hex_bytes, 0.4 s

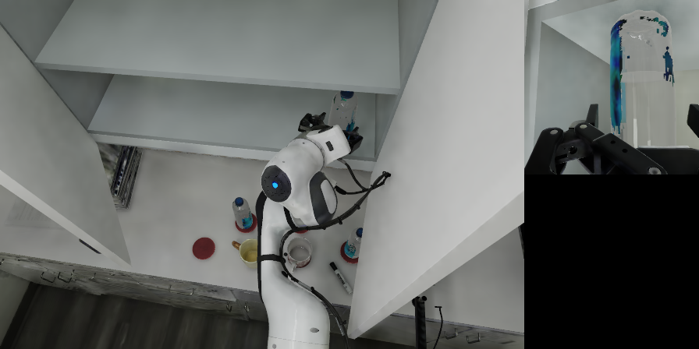R 149 759 581, 48 45 75, -84 0 54, 88. Camera 1408, -6 87 50, 100 7 0

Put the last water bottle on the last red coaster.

7BB801881800800800000
